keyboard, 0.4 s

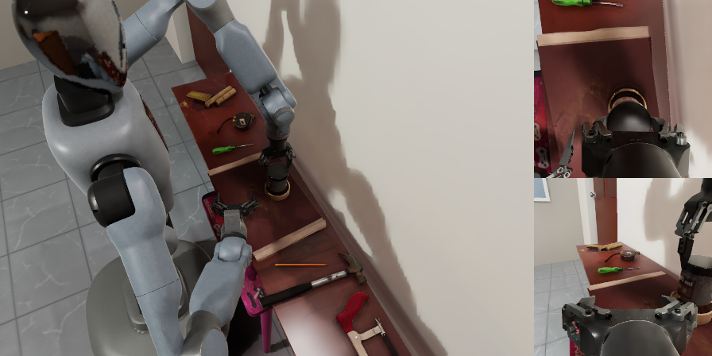R -111 1114 778, -5 35 94, 100 1 5, 103. L 29 1080 842, 1 100 0, 95 -1 31, 71. Camera 1201, 0 80 60, 100 0 0

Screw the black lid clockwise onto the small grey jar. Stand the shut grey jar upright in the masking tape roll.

L> f9 x42
